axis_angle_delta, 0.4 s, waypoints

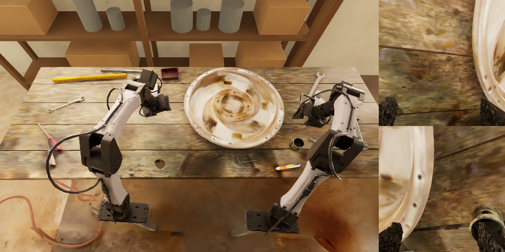R 419 -452 147, 23 29 -93, -25 -91 -34, 67. L 413 180 174, 30 -28 -91, 18 -92 34, 74. Camera -114 27 930, 51 3 -86, 6 -100 0

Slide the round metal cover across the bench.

right position: 2.2 0.9 -0.9; rotation: 0.82 -0.30 -0.49 7.3; gripper: 6.6
left position: 3.6 -4.4 -1.9; rotation: -0.95 0.05 0.31 6.8; gripper: 6.5
